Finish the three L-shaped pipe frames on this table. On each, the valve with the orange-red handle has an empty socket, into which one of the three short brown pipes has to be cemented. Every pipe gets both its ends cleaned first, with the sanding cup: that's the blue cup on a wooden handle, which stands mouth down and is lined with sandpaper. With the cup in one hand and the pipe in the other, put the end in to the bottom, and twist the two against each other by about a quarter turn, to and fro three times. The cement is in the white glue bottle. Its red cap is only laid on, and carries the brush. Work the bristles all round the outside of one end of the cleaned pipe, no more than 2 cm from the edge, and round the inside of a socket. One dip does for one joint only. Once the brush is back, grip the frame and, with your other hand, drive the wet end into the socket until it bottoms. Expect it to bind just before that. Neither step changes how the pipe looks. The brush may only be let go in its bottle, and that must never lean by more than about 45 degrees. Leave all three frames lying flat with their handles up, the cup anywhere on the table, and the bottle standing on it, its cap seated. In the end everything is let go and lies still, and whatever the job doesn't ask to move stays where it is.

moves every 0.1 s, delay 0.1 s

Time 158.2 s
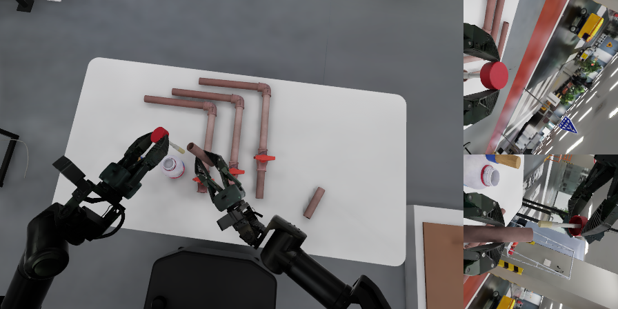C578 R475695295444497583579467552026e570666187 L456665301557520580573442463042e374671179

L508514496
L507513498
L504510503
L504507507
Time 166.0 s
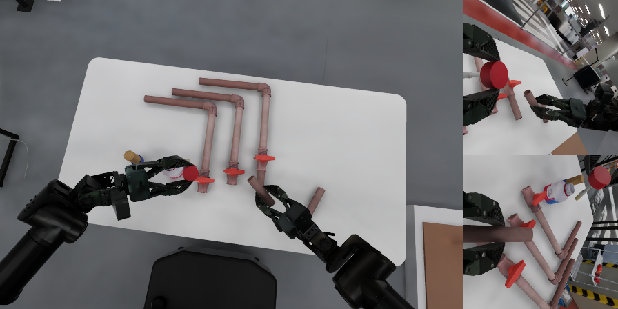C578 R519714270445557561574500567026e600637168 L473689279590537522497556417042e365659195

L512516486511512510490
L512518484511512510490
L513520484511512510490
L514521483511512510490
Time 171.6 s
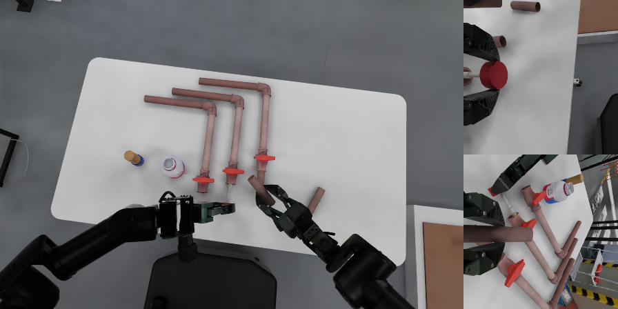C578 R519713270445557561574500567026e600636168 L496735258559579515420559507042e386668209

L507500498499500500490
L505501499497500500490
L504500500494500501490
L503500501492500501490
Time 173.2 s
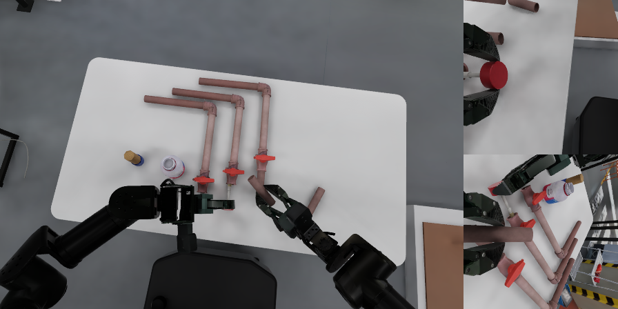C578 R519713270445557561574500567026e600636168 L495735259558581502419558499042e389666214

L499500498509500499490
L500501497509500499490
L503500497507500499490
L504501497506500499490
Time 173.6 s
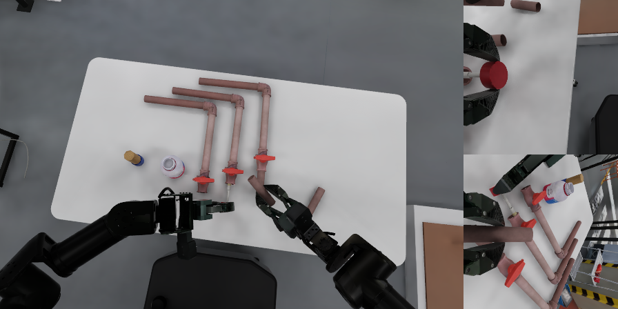C578 R519713270445557561574500567026e600636168 L496735259559580512419559505042e386667211

L504500498499500500490
L503501496492500501490
L502499496492500501490
L500500494495500501490
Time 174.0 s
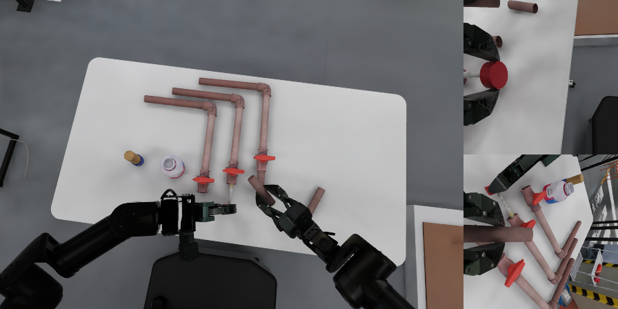C578 R519713270445557561574500567026e600636168 L497735257559580509420559503042e387668210

L498500492
L499500495
L499501494
L498501493
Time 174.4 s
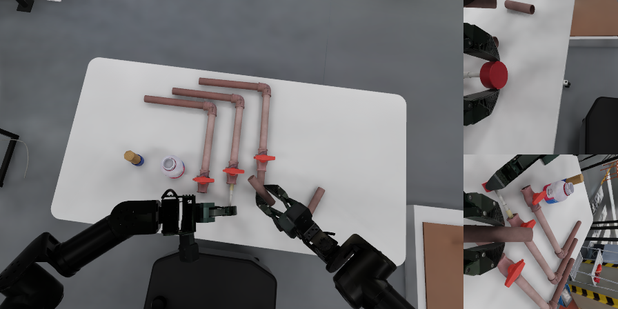C578 R519713270445557561574500567026e600636168 L498734255559580506419559501042e387668210

L497501492
L497502492
L498502495
L498501497
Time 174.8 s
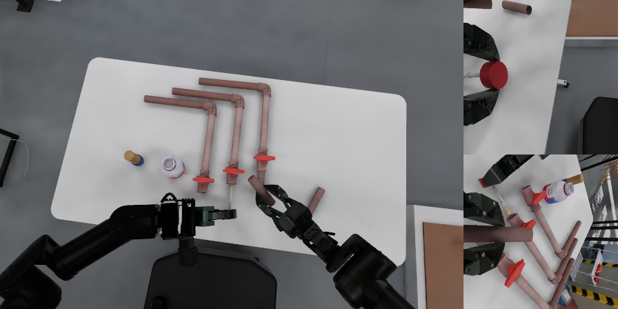C578 R519713270445557561574500567026e600636168 L497734252559580506419559501042e386668209

L498501499
L498501500
L498501500
L498501500
hold
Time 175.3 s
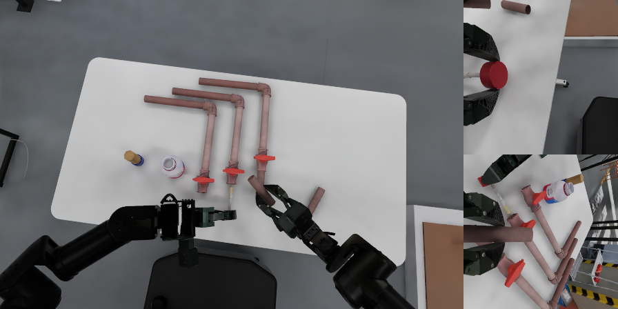C578 R519713270445557561574500567026e600636168 L497735252559581506419559501042e386668209

hold
hold
L500495500500498499490
L499490499499497497490
L499479498497494494490
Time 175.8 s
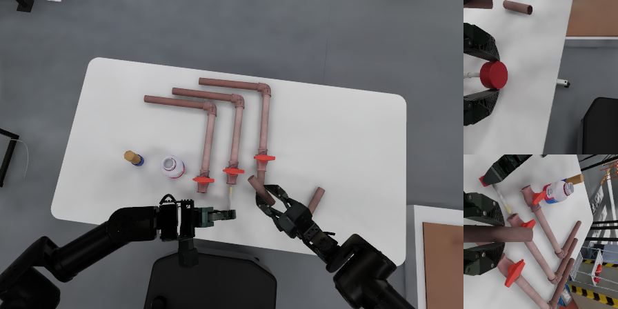C578 R519713270445557561574500567026e600636168 L497733252559580507420560500042e385668208

L498471499495491492490
L496466499494489491490
L494466501493487490490
L492471504493487489490
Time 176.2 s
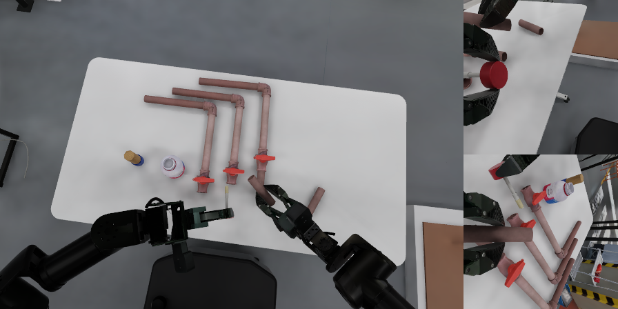C578 R519713270445557561574500567026e600636168 L495722252567574510428568484042e379667203

L491476506493487488490
L489482509493486489490
L488486510492486489490
L487488510492487489490
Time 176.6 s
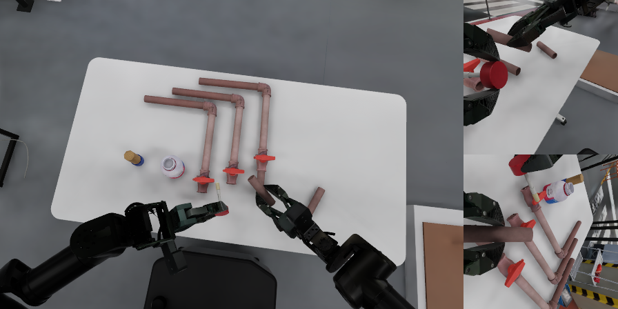C578 R519713270445557561574500567026e600636168 L492712255575563517445575464042e373666195

L486488512493487489490
L487487512493486489490
L487487511493486489490
L487487511493487489490
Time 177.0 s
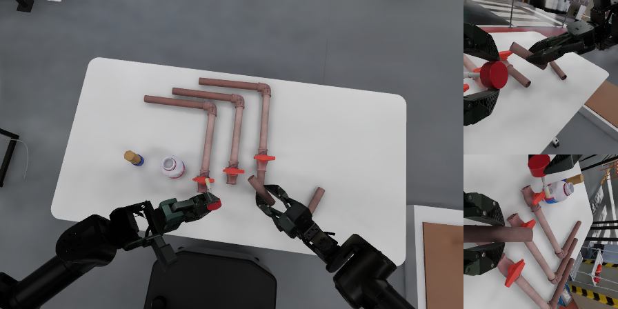C578 R519713270445557561574500567026e600636168 L486707261580553527466578448042e368664188

L487488512492487489490
L487488512492486489490
L487487511493486488490e500504478
L487487511493487488490
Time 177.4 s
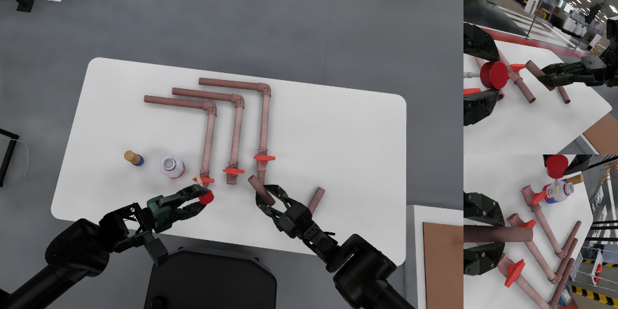C578 R519713270445557561574500567026e600636168 L481702266582544537490575435042e366664181

L487487512493486489490
L487486513493486489490
L488486511493487488490
L487487513493486488490
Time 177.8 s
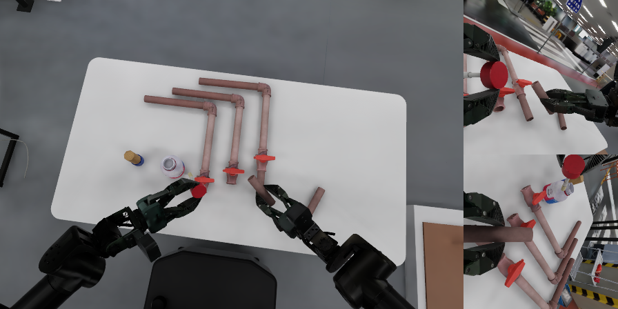C578 R519713270445557561574500567026e600636168 L476697271580535549514568428042e367666173

L487486512492486488490
L487486512492486488490
L487486513493486489490
L486488513493486489490
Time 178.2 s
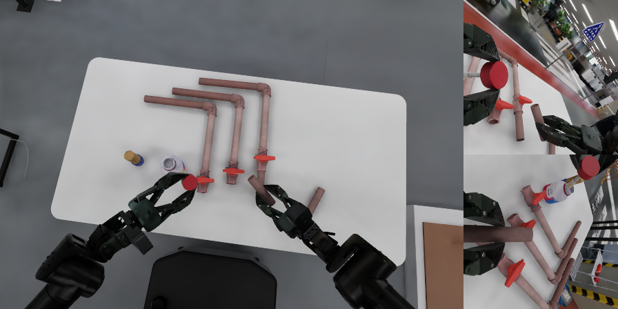C578 R519713270445557561574500567026e600636168 L470692276574529561539555426042e371668166

L485489514493486488490
L483494515493486488490
L482497516493486489490
L482500516494487490490
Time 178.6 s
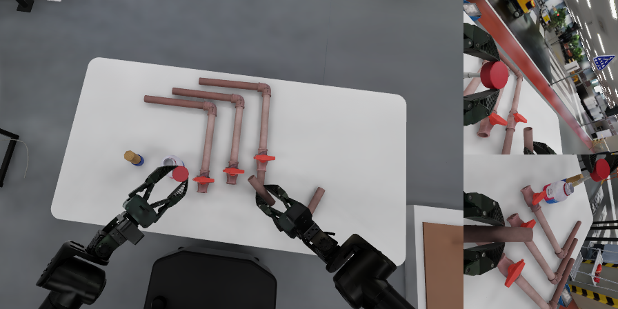C578 R519713270445557561574500567026e600636168 L464689282565525572561540431042e377672161

L485500514495490491490
L487502511496491492490
L491502507498494496490e512505495
L494502505498496497490
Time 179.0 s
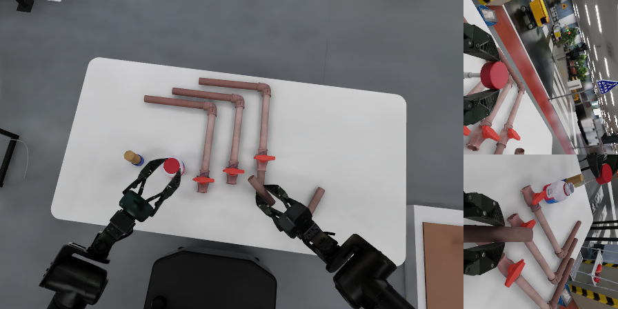C578 R519713270445557561574500567026e600636168 L458689287557522579574528438042e383675158

L493502506497496496490
L493501506497496496490
L493500507498495497490
L495499506499496497490
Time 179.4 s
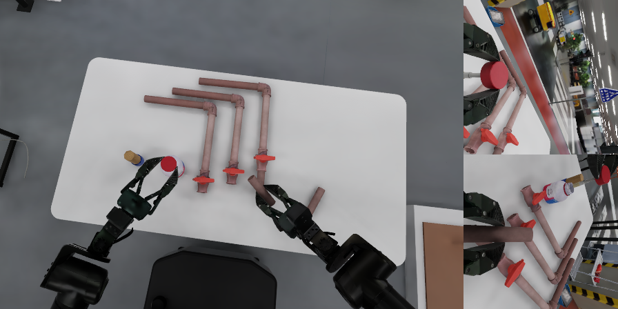C578 R519713270445557561574500567026e600636168 L456690288554523581578522441042e386677157

L496498505499497496490
L494498506499496497490
L495499505499497498490
L499498503
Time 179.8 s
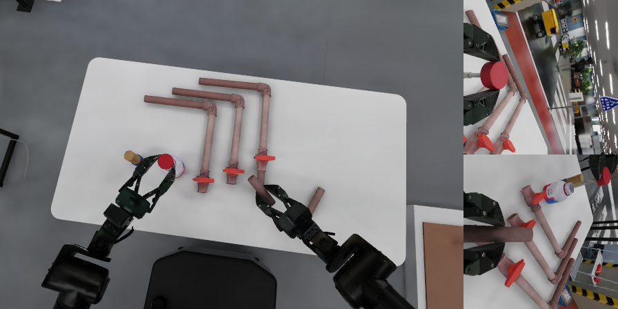C578 R519713270445557561574500567026e600636168 L454690290551523583581518445042e388677156

L500497502
L501498501
L501498501
L501498501
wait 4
L498515502
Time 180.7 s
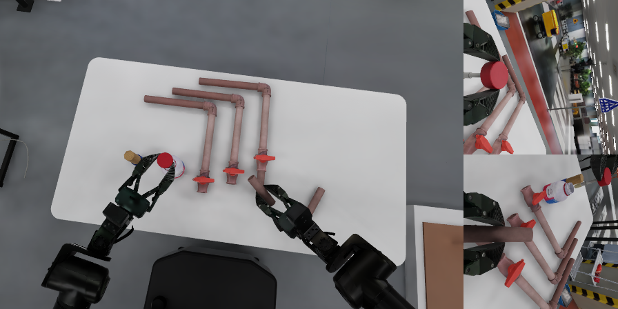C578 R519713270445557561574500567026e600636168 L453690290551523583582518445042e389678156

L496530504500500501490
L493542503
L495538503
L496530502
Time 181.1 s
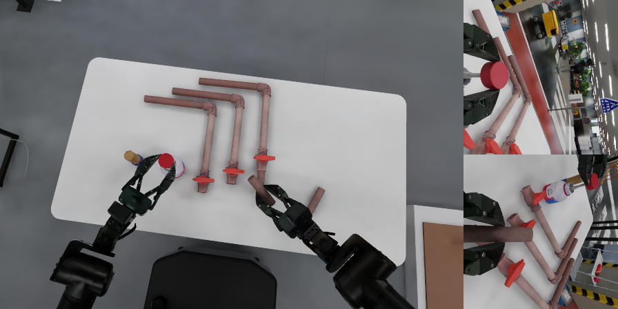C578 R519713270445557561574500567026e600636168 L452700292551522583582518445042e389678156

L498524501
L498521501
L499518500
L499513500
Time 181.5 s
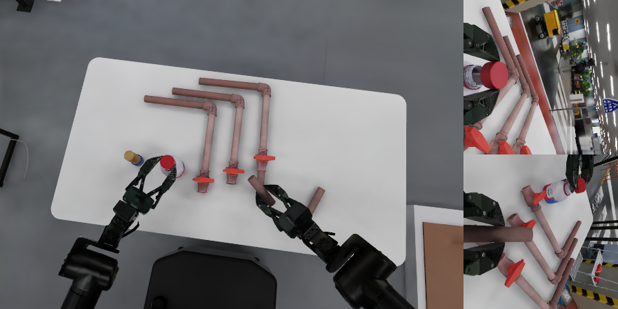C578 R519713270445557561574500567026e600636168 L451710293550523583582518445042e390679157

L499510500
L499508500
L499507500e494498504
L499505501498500498490e495499504
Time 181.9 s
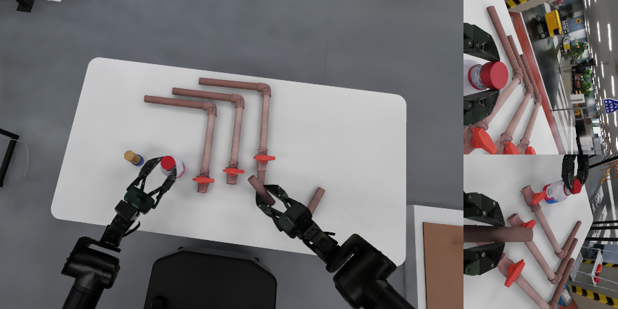C578 R519713270445557561574500567026e600636168 L450712293550523583582518445042e391679158

L497505501496500496490
L498506500495500493490
L498507500494500491490
L499509500495500493490
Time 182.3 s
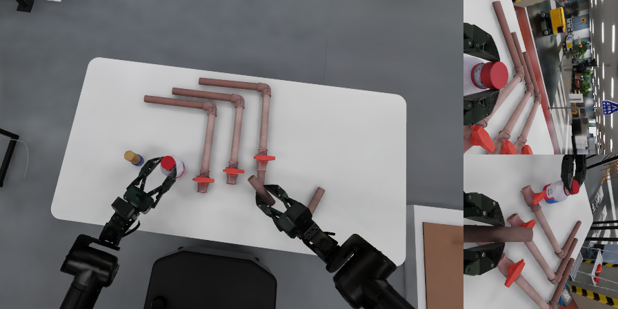C578 R519713270445557561574500567026e600636168 L450714293553523581583506444042e390679159

L499508501496500496490
L500506500498500498490
L499502500
hold
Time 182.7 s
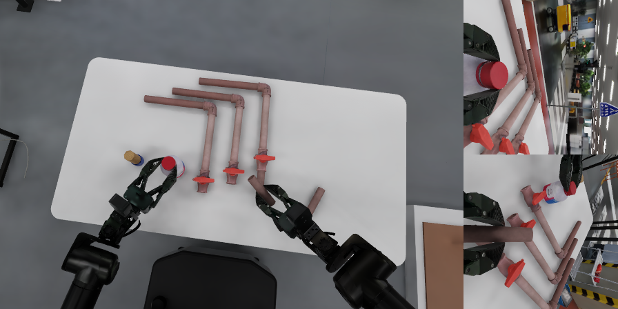C578 R519713270445557561574500567026e600636168 L450716293554524581583501444042e391680159

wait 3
L499501500500500500523
L499501500500500500523
L500501500500500500521
L500501500500500500510
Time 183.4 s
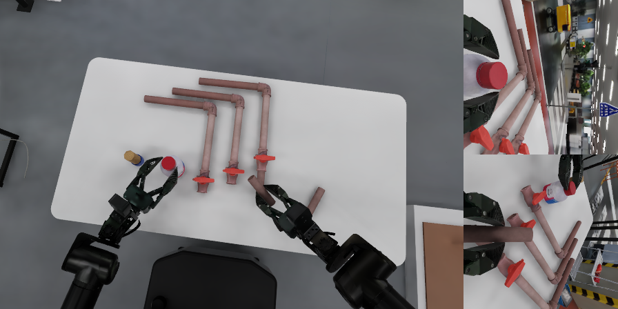C578 R519713270445557561574500567026e600636168 L450716293554524581583501444058e391680159

hold
hold
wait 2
L498499496
L496497493501501502500
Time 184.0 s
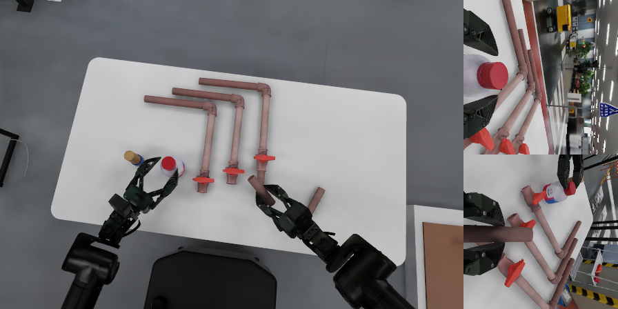C578 R519713270445557561574500567026e600636168 L450716293554524581583501444064e391679159

L492495486502504504500
L488493482502505505500
L488493482503507507500
L492493483505509508500
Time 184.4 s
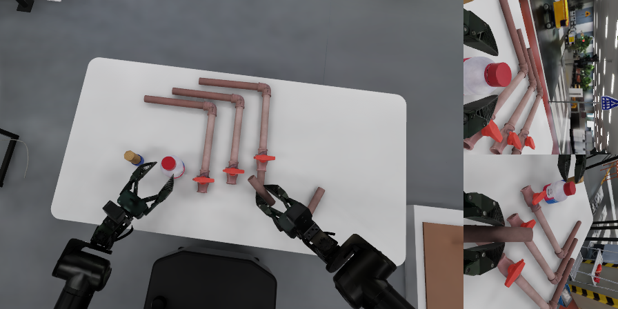C578 R519713270445557561574500567026e600636168 L447714287557525578579507440064e386677156

L499495490506511510500
L505498495506512511500
L510498501507514512500
L512499503508514513500
